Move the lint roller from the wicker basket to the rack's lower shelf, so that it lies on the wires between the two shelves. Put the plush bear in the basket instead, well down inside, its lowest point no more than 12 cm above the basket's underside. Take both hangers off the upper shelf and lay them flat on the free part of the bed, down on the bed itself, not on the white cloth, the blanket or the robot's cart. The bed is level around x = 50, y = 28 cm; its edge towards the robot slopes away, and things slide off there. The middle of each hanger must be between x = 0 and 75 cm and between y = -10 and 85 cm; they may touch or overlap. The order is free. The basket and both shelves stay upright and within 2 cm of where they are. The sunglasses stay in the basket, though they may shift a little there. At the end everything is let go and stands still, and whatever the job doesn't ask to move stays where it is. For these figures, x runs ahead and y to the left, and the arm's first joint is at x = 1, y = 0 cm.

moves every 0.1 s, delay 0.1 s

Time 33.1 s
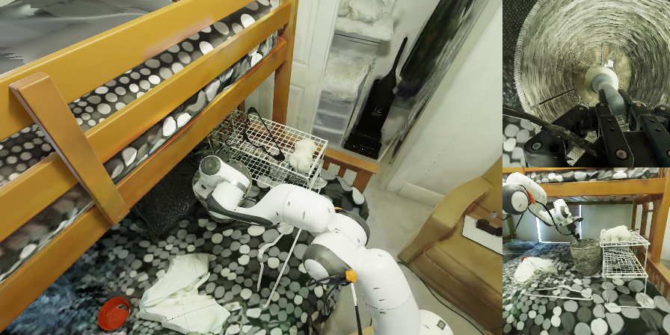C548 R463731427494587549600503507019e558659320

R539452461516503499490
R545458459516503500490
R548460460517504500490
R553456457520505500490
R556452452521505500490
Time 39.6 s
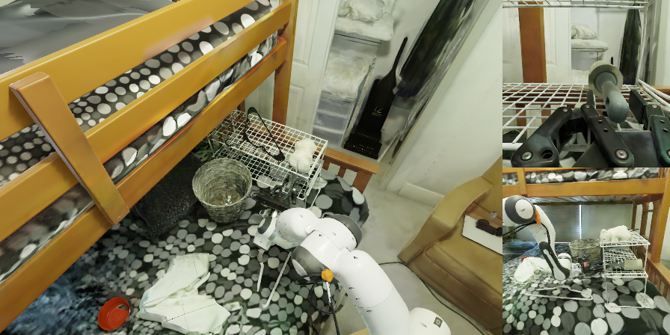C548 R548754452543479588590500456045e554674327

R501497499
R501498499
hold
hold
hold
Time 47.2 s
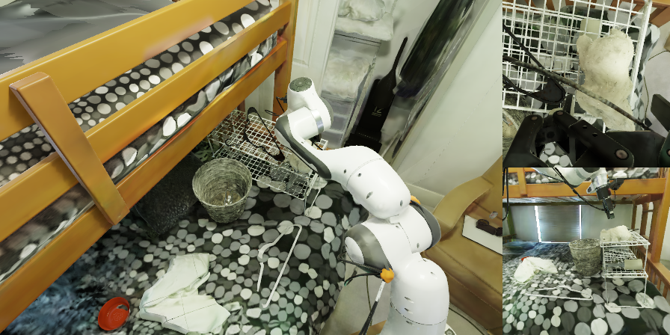C548 R553688449517594529593494464088e583641318

R511534515500499497500
R510531514
R509529514
R509528513
R509528513
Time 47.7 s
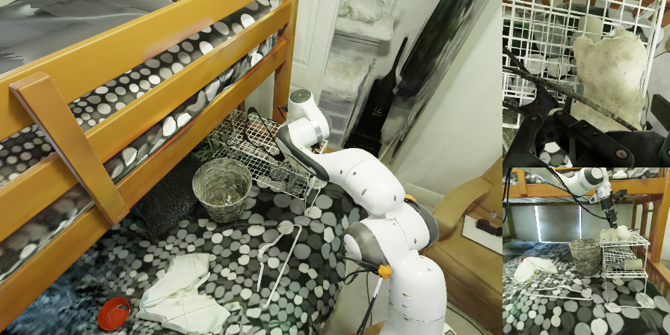C548 R556700452518594528593493464088e583642320

R509527513
R508525513
R506517510501500498460
R504512508501500498460
R503506506501500498460
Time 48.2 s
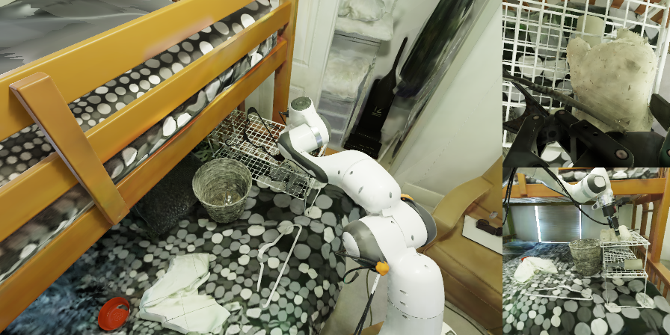C548 R558708455518594529593493465081e583644322

R503506505500500498460
R502507505500500498460
R502507505500500498460
R502507505500500498460
R502506505
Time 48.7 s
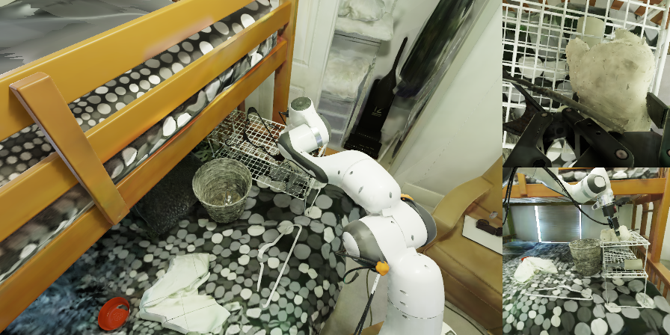C548 R558708455518594529593493465076e583644322

R502506505
R502506505
R502506505
R500496503
R499485501
R496473498
R494462496
R494466495
R495474496
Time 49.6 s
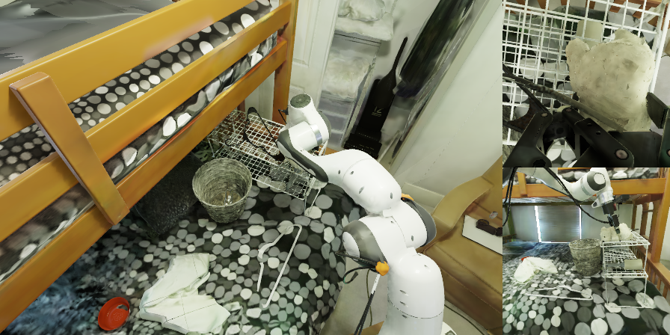C548 R557703455519594530593492465076e583644322

R498484496
R499489496
R500491496
R500490497
R499491498
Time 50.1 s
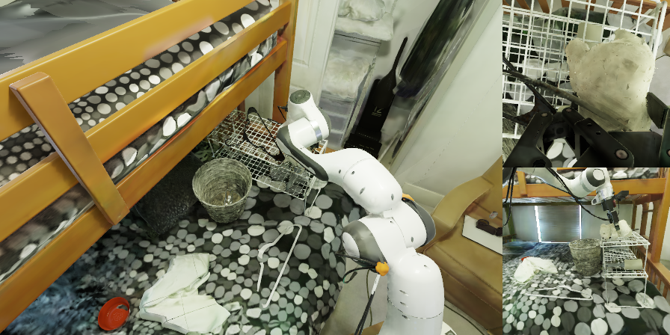C548 R557700455519594529593492464076e583644322

R499493499
R499497500
hold
hold
R500502501
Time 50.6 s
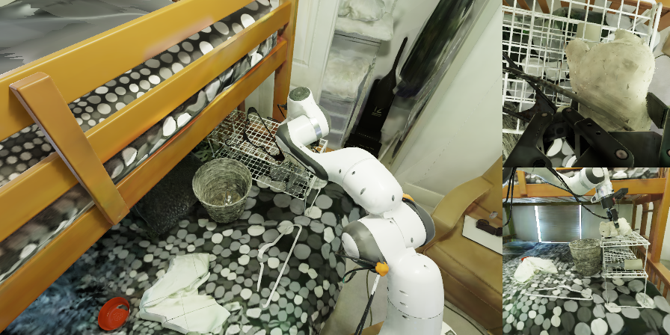C548 R556698454520594529593491464076e583644322

hold
hold
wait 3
R489499493502499502490
R478499486504498504490
R467499478506498505490
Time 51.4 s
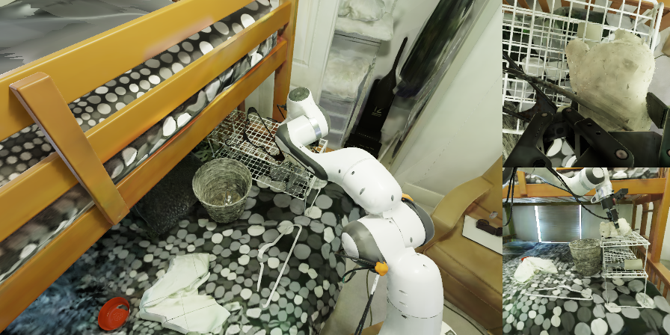C548 R555698454519594529593492465076e582644321

R461499469507498507490
R460498462507499507490
R462497458508499508490
R464498457508499508490
R466499456508499508490
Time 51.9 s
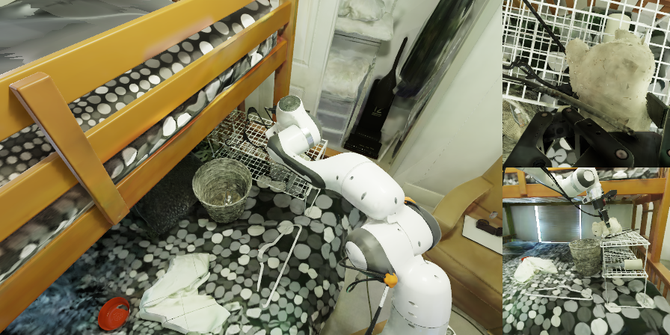C548 R539697448511592538595501470076e582639315

R479501463505500506490
R478503465505501506490
R474504467506501507490
R467505467507500508490
R475505471505500506490
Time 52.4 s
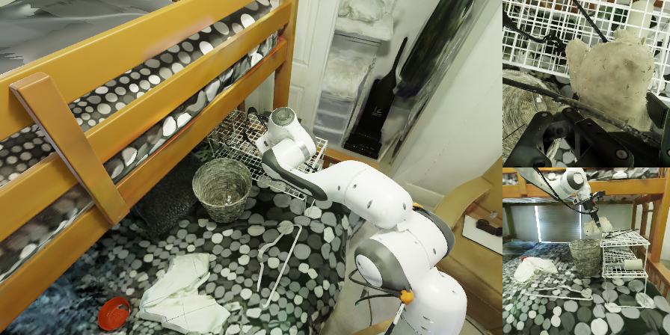C548 R526697440504589545596509473076e583633307

R474508473504500506490
R471509476504500506490
R465512477505500507490
R474510480504501506490
R472513484503501506490
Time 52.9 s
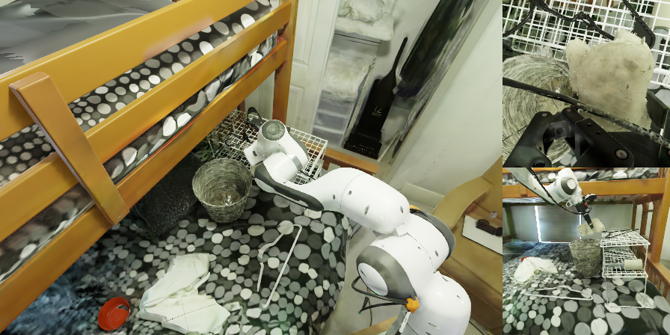C548 R513700434497587549596516477076e581632304

R470516489502501506490
R464520493502500507490
R471518495502501505490
R470522501501501505490
R467523506501501505490
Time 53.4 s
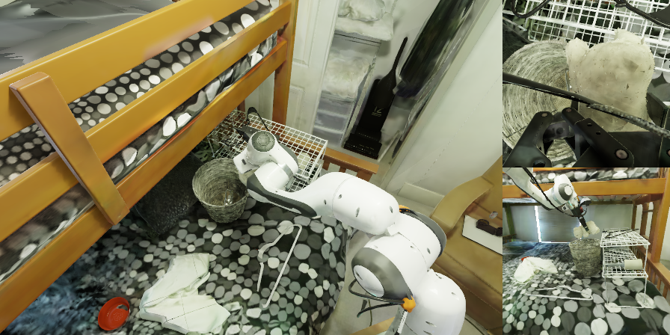C548 R502705431492586550596521480076e578634305

R462524510500501506490
R469519509501501505490
R467521512500501505490
R465522514500501505490
R461525516499501505490
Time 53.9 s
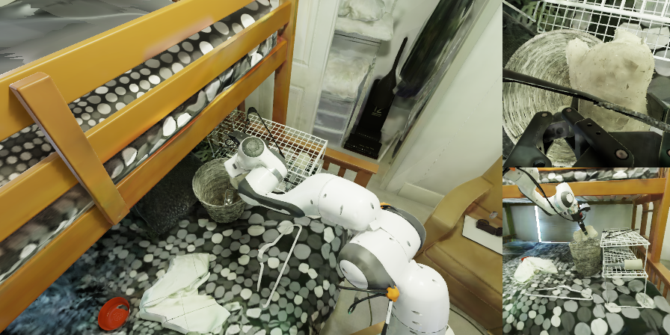C548 R491713433489586549595523481076e573639311

R468520513500501505490
R466522513499501505490
R465523514499501505490
R460525515499501506490
R468520512499501505490
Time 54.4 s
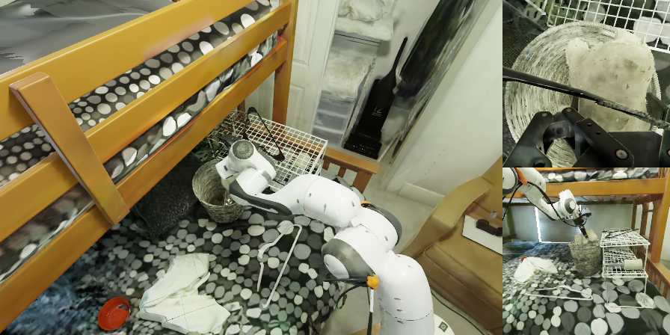C548 R481721438486586548595525483076e567648318

R469526511498501505490
R469530511498501504490
R468534512498500504490
R470540511498499503490
R473544510497498503490
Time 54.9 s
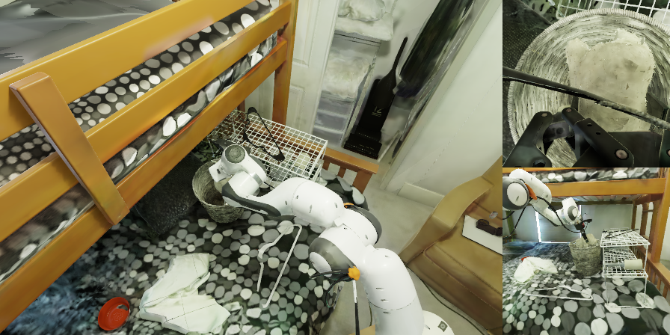C548 R472732442484587547595527484076e561660324

R477540509498497502490
R482540508498496502490
R486541507499495501490
R488536505499496502490
R490538505499495502490
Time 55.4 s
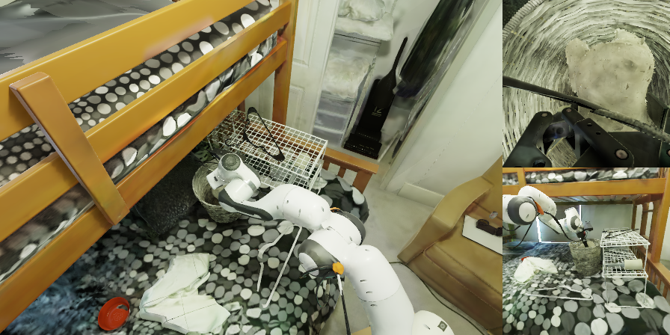C548 R467749444483588544596525487076e557672329

R492540504500495502490
R493537504500495502490
R493539504500495502490
R493537505500495501490
R493533505500495501490
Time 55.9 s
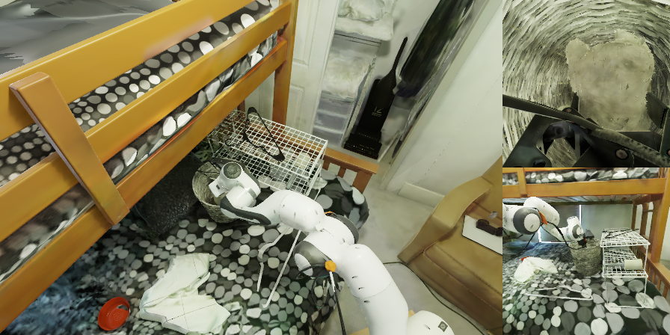C548 R467765445483589542597522491076e556682332

R492528506500495501490
R492523506500496500490
R492518506500496500490
R493514504
R493511503499498499490
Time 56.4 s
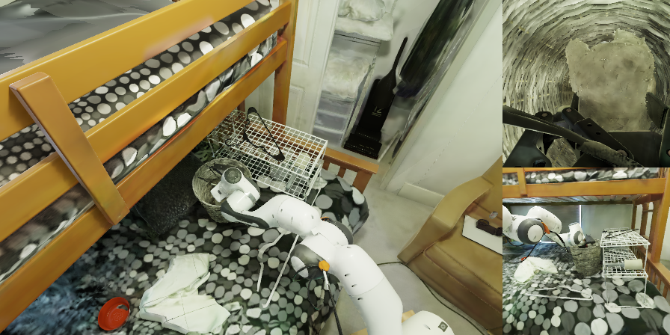C548 R467775447483590540598520496076e555692334

R493509502
R493508502499498499490
R492508501
R492509500499498499490
R491507499
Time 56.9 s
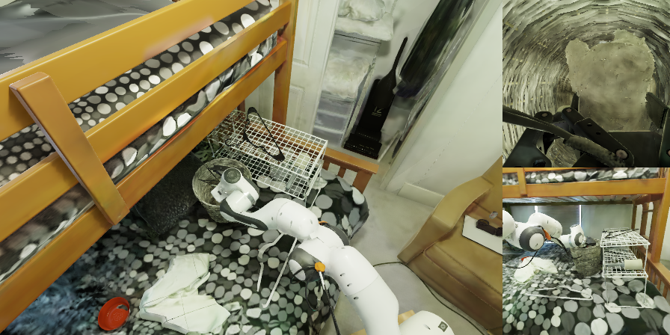C548 R468779448485591539598517498076e554699334

R491504499500499501514
R490502498500499502513
R491500498500499502513e497510498
R492499497500499502507
R492499496
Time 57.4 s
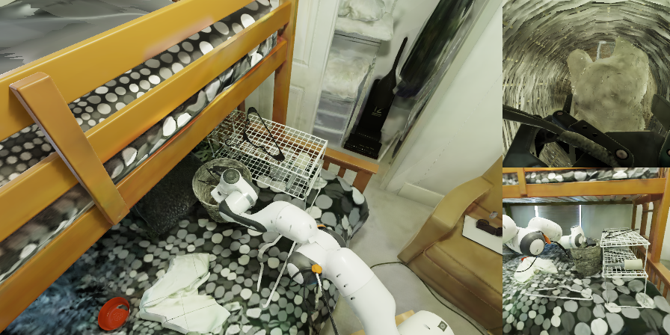C548 R468781449486591539599516498088e553704334

R493500496e498505498
R495501497e498505498
R497501499
hold
hold
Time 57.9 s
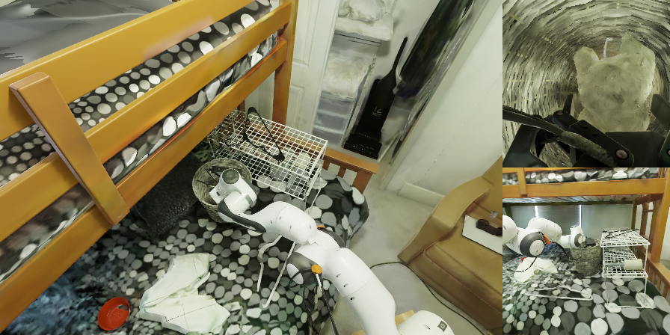C548 R465780448484591538598518499088e553705333

hold
hold
hold
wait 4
R500487498501500503500
R498474497503500507500
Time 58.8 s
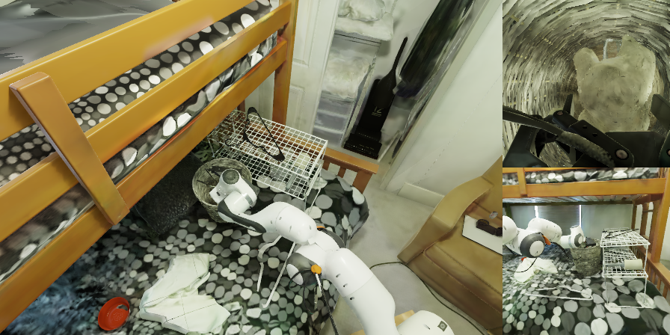C548 R465780448484591539598518499088e553704333

R499458495505500508500
R504445492504500507500
R510432489504500502490
R513424486504500498490
R516421485505500495486
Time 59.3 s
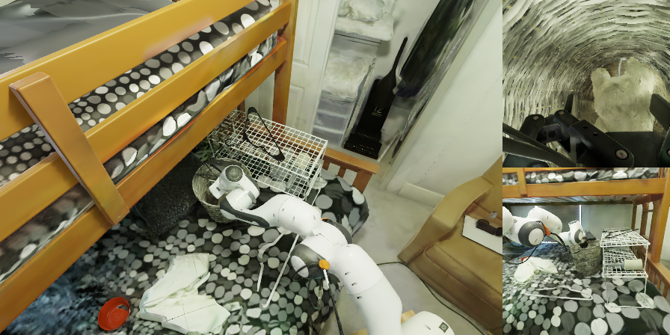C548 R462764451475585546597526505082e555691334

R519422485506500493494
R529427486506500492486
R538430488506500491491
R553437489507499492482
R564443489507498492489
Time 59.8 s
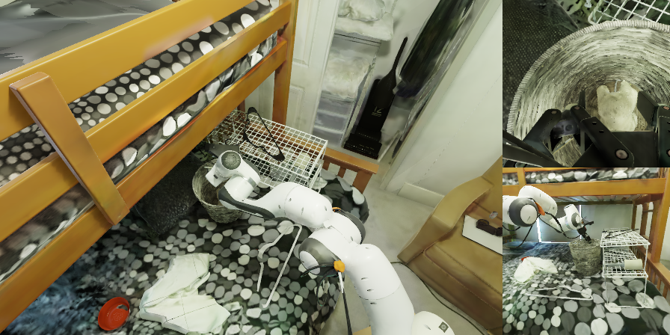C548 R464734450478581554597519511062e559671329

R575450489507497492480
R562469488505498495489
R564472486505497495491
R567473488506496495489
R574469491507495495490
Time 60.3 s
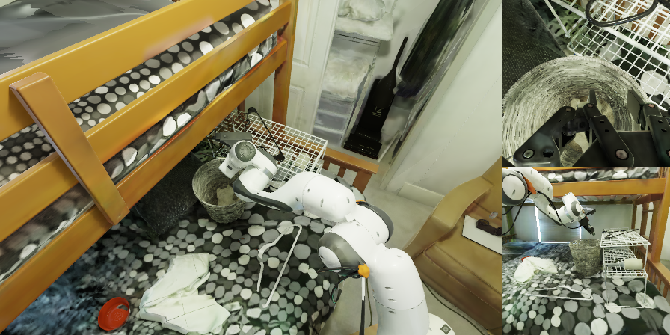C548 R481716452481577562598510516040e568653323

R575471495507496495490
R572476496506496496500
R565481496505496496500
R548490492503497497500
R545493494503497497500
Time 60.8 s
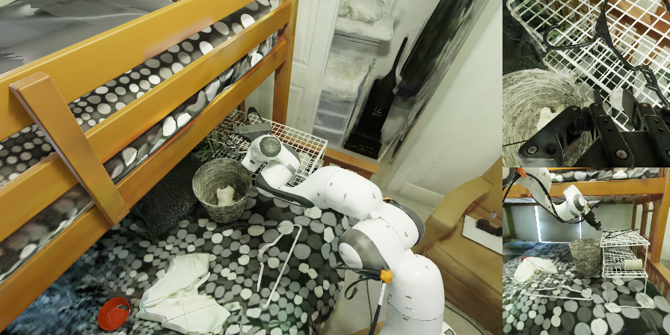C548 R502705456482571568597503523030e578643319

R545493497504497498500
R551491502504497497500
R545494500503498498500
R544494500503498498500
R538494498503498499500
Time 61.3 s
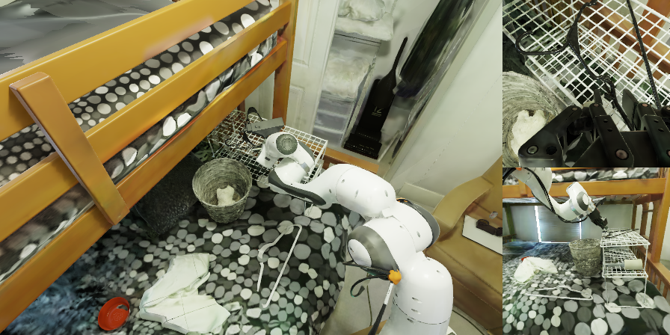C548 R515702461483568571596496527030e583640317

R535495497502498499500
R533496496502498499500e520489492
R530496495e519490492
R523498492
R521499492501500500500
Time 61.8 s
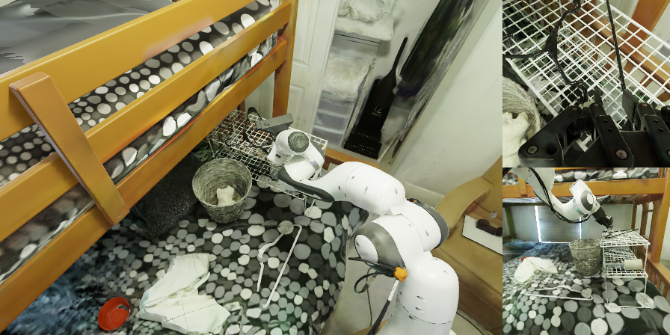C548 R524699465482566573595493529030e588639318

R517500490
R516500490501499500500
R518499490
R520499491
R520499491501500500500e516491492
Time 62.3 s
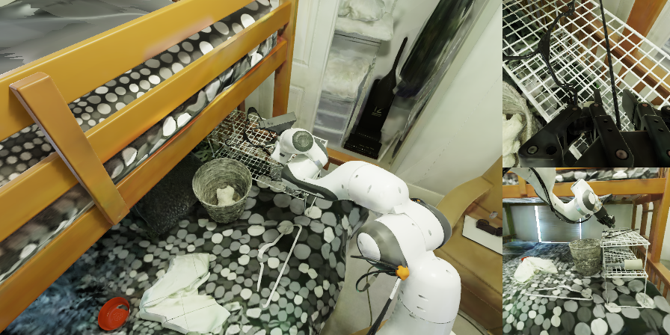C548 R527698466482565574595491530030e589639318

R517500490e515491492
R514501489
R511503488
R508505487499502502500
R507505487499502503500
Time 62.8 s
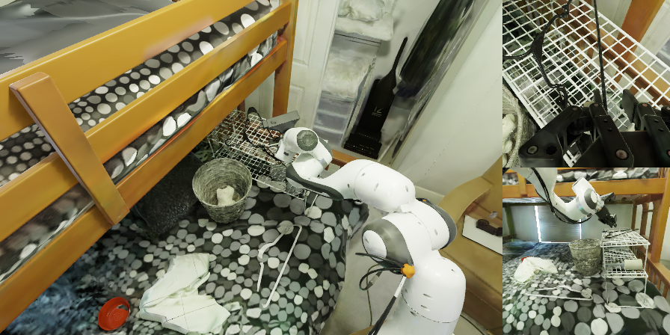C548 R530697467482564575594489532030e592639319

R507505487
R507505489
R505506491
R502505494
R500504498
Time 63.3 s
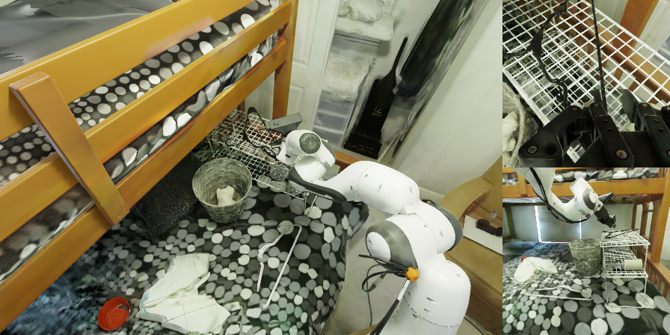C548 R532698464482564575595492530030e593637317

hold
R499500502
R499499503
R500499503
R500499503
R500499503
R499499503
R499499503
R499499503
R499500503
R499500502
R499501502
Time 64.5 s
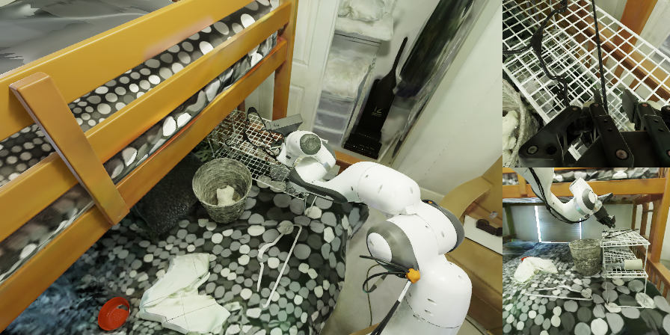C548 R532698463482564574595492530030e593637316

R499501502
R499502502
R499502502
R499502501
R499501501
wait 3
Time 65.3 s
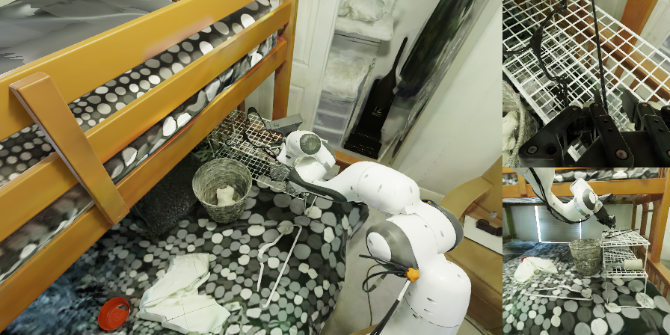C548 R532698464482564574595492530030e593637317

hold
R497507509
R496513518499499500500
R494520527
R494525534499498500500
R493528532
R493529529
